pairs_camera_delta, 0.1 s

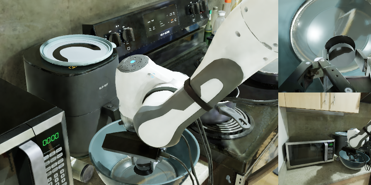R 13 197 947, 8 76 64, -94 -16 30, 52. Camera 648, 0 -88 -48

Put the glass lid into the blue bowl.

position x=+1 y=-5 z=-2 rotation rx=+1.0 ry=+0.6 rz=-0.2 grip=+36
